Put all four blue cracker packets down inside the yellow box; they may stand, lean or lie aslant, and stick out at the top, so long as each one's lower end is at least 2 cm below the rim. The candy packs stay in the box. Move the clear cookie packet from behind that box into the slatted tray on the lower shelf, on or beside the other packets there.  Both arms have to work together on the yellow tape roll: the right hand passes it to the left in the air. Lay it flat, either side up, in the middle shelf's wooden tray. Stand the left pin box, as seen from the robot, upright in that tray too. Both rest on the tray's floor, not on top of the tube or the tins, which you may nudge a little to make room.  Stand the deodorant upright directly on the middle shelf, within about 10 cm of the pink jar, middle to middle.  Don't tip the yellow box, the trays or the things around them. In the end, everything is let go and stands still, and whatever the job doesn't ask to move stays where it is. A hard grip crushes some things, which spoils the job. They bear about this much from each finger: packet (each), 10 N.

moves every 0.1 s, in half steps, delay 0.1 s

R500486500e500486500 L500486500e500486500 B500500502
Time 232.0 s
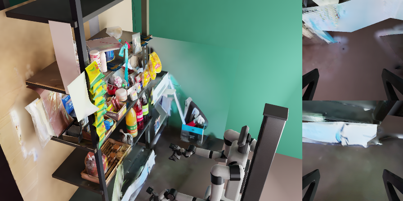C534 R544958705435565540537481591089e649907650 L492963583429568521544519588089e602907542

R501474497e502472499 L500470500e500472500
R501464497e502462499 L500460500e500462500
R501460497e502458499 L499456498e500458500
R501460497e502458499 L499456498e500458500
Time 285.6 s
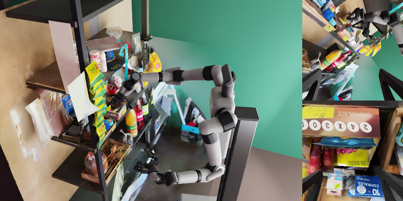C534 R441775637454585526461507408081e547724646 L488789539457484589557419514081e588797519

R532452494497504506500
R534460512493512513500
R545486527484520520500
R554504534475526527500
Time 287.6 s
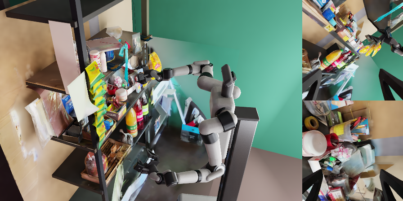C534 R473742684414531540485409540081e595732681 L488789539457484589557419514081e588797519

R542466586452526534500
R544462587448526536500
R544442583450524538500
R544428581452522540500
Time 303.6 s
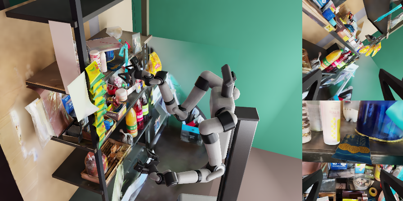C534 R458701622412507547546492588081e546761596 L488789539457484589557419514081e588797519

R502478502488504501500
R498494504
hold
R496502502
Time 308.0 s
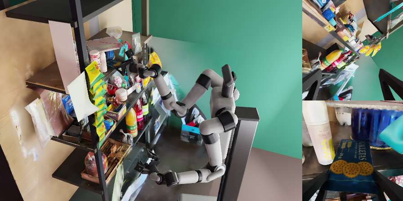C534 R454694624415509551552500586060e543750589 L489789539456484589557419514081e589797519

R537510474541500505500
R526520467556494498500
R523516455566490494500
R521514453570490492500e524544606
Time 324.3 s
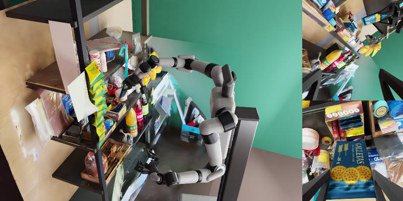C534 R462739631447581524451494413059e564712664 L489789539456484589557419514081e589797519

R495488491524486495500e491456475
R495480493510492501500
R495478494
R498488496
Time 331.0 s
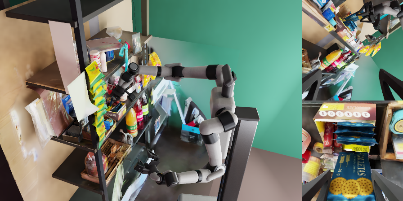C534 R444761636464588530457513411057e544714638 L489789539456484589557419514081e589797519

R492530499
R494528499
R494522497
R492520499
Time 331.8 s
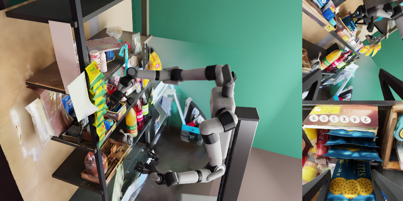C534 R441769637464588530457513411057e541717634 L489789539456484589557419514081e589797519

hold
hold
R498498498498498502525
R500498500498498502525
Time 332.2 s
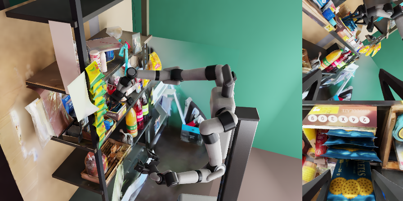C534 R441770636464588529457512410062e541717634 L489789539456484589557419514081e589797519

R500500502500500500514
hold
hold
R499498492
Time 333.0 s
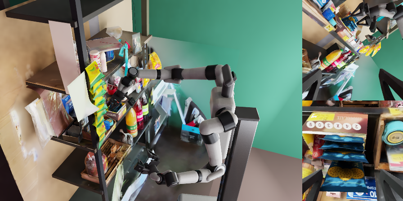C534 R444766632464589526458510410081e544717639 L489789539456484589557419514081e589797519

R533424476477528511500
R538418463463538514500
R539418467456540517500
R537424476456540517500
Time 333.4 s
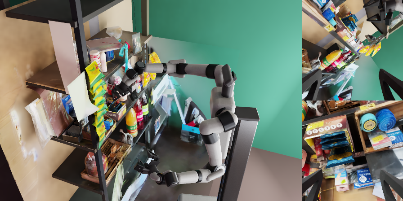C534 R450750622459590514441485421081e552713651 L489789539456484589557419514081e589797519

R534434480454540517500e554472550
R530440476450538518500e549476543
R522440485452536520500
R517434486450536522500
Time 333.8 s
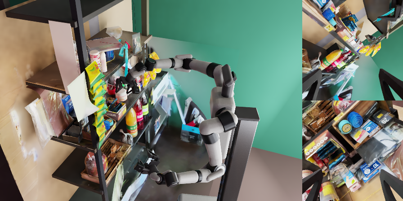C534 R456736615448585495427453451081e562709661 L489789539456484589557419514081e589797519

R515446490452534520500
R511460495455530515500
R506470499465522512495
R504476500475516511495
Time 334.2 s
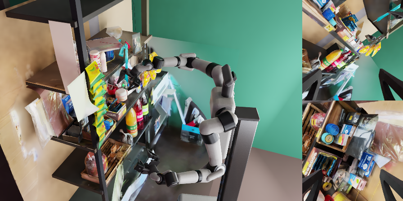C534 R459724612434573481428432487080e567710666 L489789539456484589557419514081e589797519

R504482500479514508495
R502482500479514506495
R500474502473518509495
R500470500467520512495
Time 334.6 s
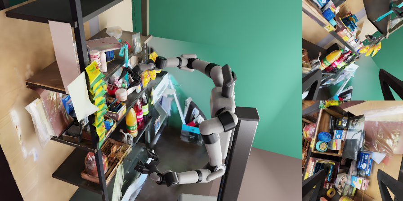C534 R459719612427564477433426507072e568713667 L489789539456484589557419514081e589797519

R498464498456524517495
R494462501448530518495
R492468499446530516495
R488468497446528516495
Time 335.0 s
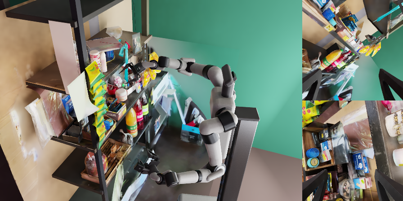C534 R458710613414545475448426543065e565723666 L489789539456484589557419514081e589797519

R484466500444528519495
R480466500444526519495
R476466505442526517495
R473464509442528517500
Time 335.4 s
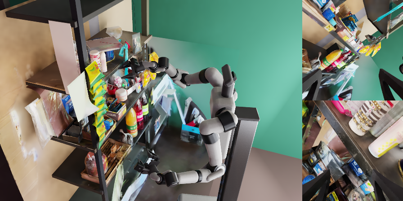C534 R455703615405526480468440574059e556739658 L489789539456484589557419514081e589797519

R469462512442528517500
R463466514440528517500
R464468516445524514500
R465472512451520514500e470506393
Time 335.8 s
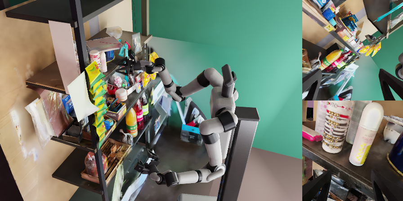C534 R449694618400506496495478597056e545752634 L489789539456484589557419514081e589797519

R473476513465516510500
R481486506476510505500
R491492505488506503500
R496496504e498498482
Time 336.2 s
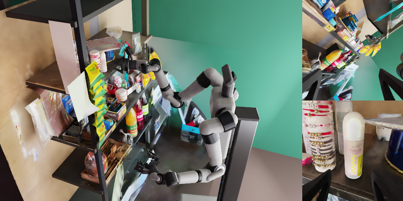C534 R444691620400500505505499600056e541753619 L489789539456484589557419514081e589797519

hold
R498502498
hold
hold
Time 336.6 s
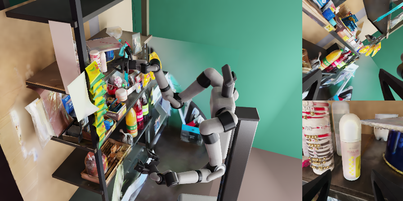C534 R444690621400500507507500600056e541753617 L489789539456484589557419514081e589797519

R480502500
R462502502500498498500
R458504505
R468492502
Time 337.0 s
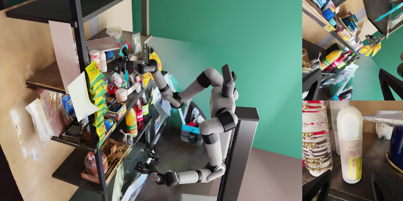C534 R439693621400502506506501600056e540752617 L489789539456484589557419514081e589797519

R472488499e492480481
R470492499e492480479
R472494499
R473494497
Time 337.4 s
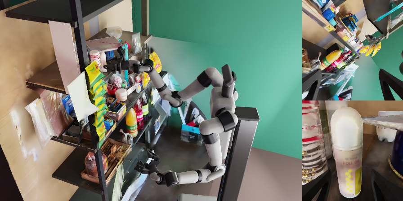C534 R433692622400501506506501600056e539749615 L489789539456484589557419514081e589797519

R486492502502500502495
R496494498502500500495
R500494500500500500492
R500494500500500500492
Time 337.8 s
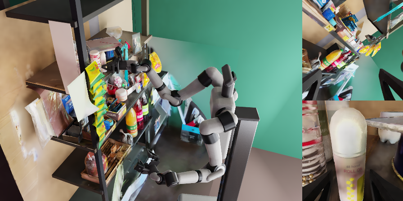C534 R430692622400501506506501600051e538746615 L489789539456484589557419514081e589797519

R498498500500500500492
R498498500500500500492
R500498500500500500492
R500496500500500500492
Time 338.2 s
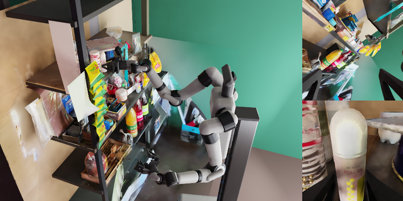C534 R430692622400501506506500600038e538746615 L489789539456484589557419514081e589797519

R500496500500500500492
R500496500500500500495
R502496500500500502495
R500496500500500502506
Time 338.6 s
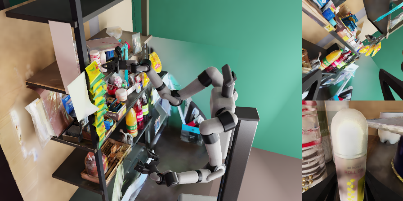C534 R430692622400501506506500600036e538746615 L489789539456484589557419514081e589797519

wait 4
R514490498
R528482497
R556482496
R576488493
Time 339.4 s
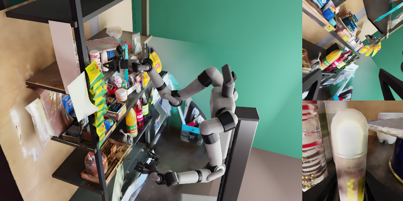C534 R434690622400501506506501600036e539747615 L489789539456484589557419514081e589797519

R582498499
R579510507
R564516515500490496500
R552516518500478498500
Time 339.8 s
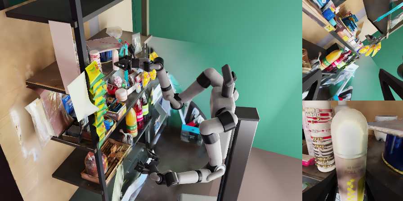C534 R450688621400500503503501600036e541754617 L489789539456484589557419514081e589797519

R545530541500468498500
R544542549500460498500
R543570574502462498500
R545582575502462498500
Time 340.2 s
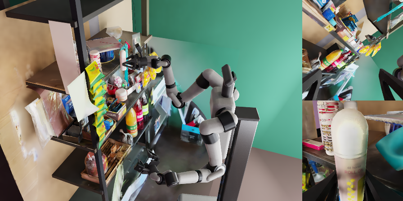C534 R459694629403499478478503597036e548761630 L489789539456484589557419514081e589797519

R542594582502472498500
R535600579502480500500
R527606575502490500500
R521612578
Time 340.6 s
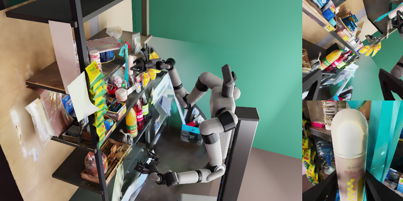C534 R468711645408498460460501592036e563773642 L489789539456484589557419514081e589797519

R517614575500504498500
R515612575500508498500e573542504
R510612573500516498500e566538494
R507614578502522498500
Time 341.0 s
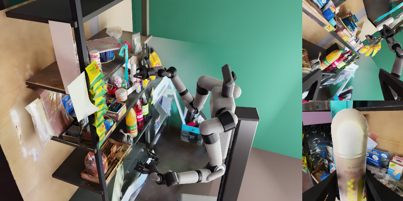C534 R471732660407497463463500593036e577783643 L489789539456484589557419514081e589797519

R503614576500528498500
R499616581498532498500
R497612575498536498500
R492616571498540496500
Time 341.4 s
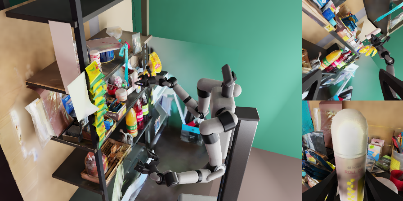C534 R471755676402498482482499598036e586789638 L489789539456484589557419514081e589797519

R489604562498538496500
R489594560498538498500
R482572540500528498500
R476558523498516498500
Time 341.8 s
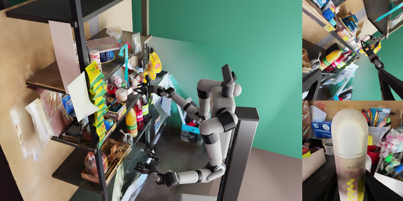C534 R469777689400501508508500600036e586792631 L489789539456484589557419514081e589797519

R473538513500506502500
R475524509
R482516504
R490512503
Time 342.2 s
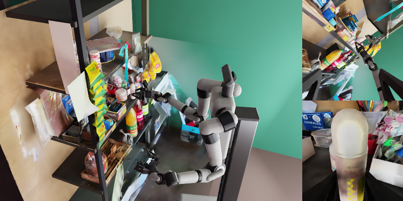C534 R465787691401501512512500599036e583792630 L489789539456484589557419514081e589797519

R496502502
R496496500
R498496500
R498496500
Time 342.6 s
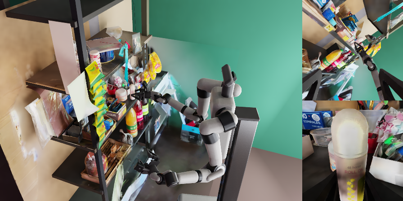C534 R465788691401501512512500599036e583791630 L489789539456484589557419514081e589797519

R498496500
R498496500
R498496500
hold
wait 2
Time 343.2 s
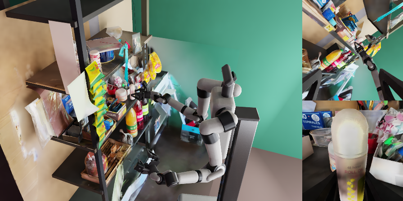C534 R465788691401501513513500599036e583791630 L489789539456484589557419514081e589797519

hold
R500498500500500500526
R500498500500500500526
R500500500500500500516
hold
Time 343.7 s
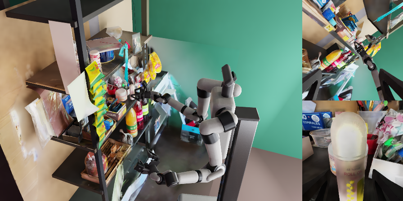C534 R464787691401500513513500599059e583791630 L489789539456484589557419514081e589797519

hold
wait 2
R526498497
R550496494
R557496491503498492500
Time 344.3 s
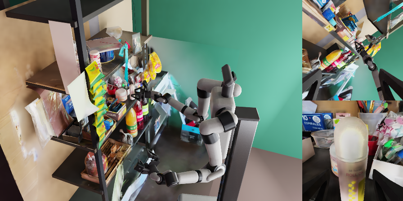C534 R466785691401499513513499599060e585792630 L489789539456484589557419514081e589797519

R551506488504496483500
R532496476515490470500
R521494475525486455500
R510484469530480448500
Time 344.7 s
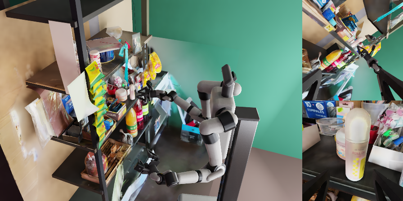C534 R475787688401512511511495599060e593795630 L489789539456484589557419514081e589797519

R506484463530478446500
R502482468532480446500
R499478470532478446500
R493478477529482452500
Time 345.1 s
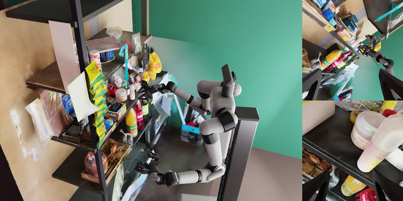C534 R477786680414551504488473596060e595785649 L489789539456484589557419514081e589797519

R492476485525484459500
R493482491517488472495
R494484503512494481495
R496490502510496483492
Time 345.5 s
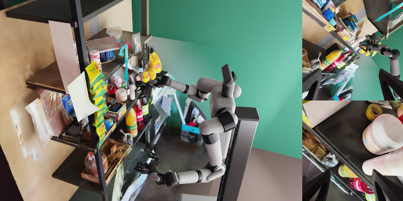C534 R474782676429570505470464588057e589770664 L489789539456484589557419514081e589797519

R497496494508494483492
R494490499512494479492
R488484497513492474492
R475472497520486463492
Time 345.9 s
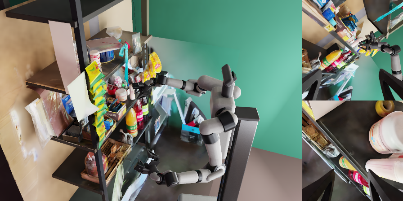C534 R474784674441580506460464584045e583759669 L489789539456484589557419514081e589797519

R464466498525484455492
R452450504527484457492
R440436505524484463492
R447446492515486474500
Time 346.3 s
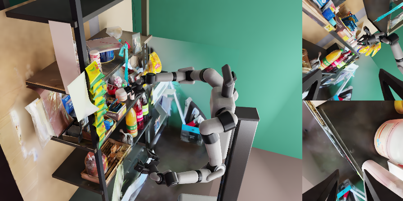C534 R468783675470594516440468573033e568735668 L489789539457484589557419514081e589797519

R458462485508490483500
R480486486503494492500
R497500490
R501500494
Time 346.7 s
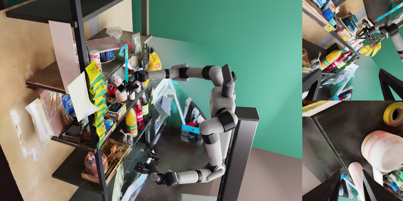C534 R461777674478595521433470567030e557726659 L489789539457484589557419514081e589797519

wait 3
B505499500
B510497500
B514494500
B517493500
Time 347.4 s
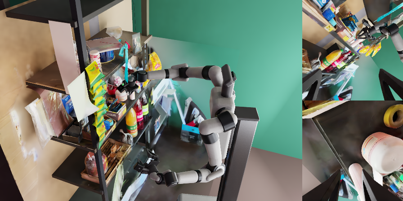C534 R460777673478595521432470567030e556726660 L488789539457484589557419514081e588797519

B518492500
B518491500
B517491500
B517491500
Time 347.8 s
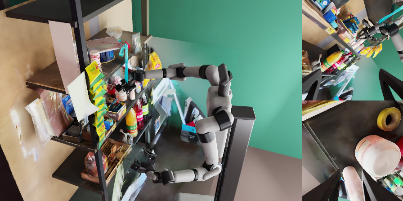C534 R456777676478595520432470567030e552726662 L484789541457484589557419514081e584797521

B517491500
B517491500
B518491500
B518491500
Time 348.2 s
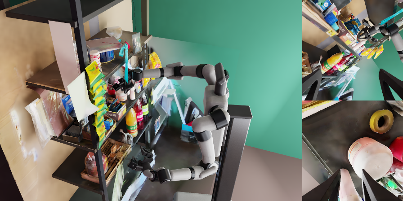C534 R453777678478595520432470567030e549726664 L480789544457484589557419514081e580797524

B518491500
B518491500
B517491500
B517490500
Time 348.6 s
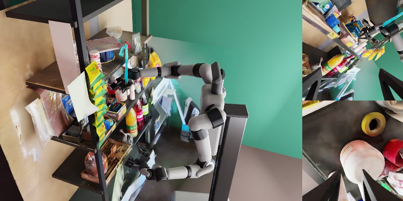C534 R448777681478595520432470567030e544726667 L475789547457484589557419514081e575797526

B517490500
B517490500
B518491500
B518491499
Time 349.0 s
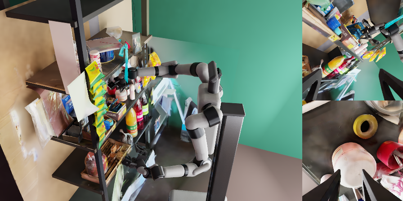C534 R444777683478595520432470567030e540726670 L471789549457484589557419514081e571797529

B518491500
B518491500
B517491500
B513493500
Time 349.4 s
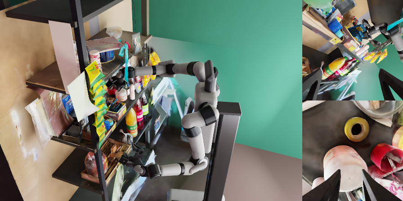C534 R440777686478595520432470567030e536726672 L467789552457484589557419514081e567797532

B508495500
B504497500
hold
hold
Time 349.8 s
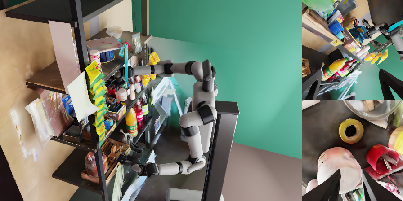C534 R437777687478595520432470567030e533726673 L465789553457484589557419514081e565797533

hold
R488506485
R474516471
R468528463500502500500
R466534464
R474544481
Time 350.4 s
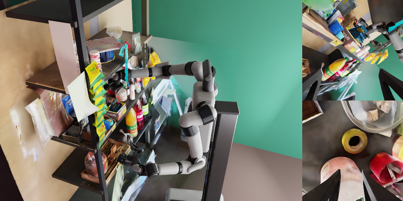C534 R434781683480596520433471568030e529728669 L465789553457484589557419514081e565797533

R481556492
R490554501
R492544501
R492532501
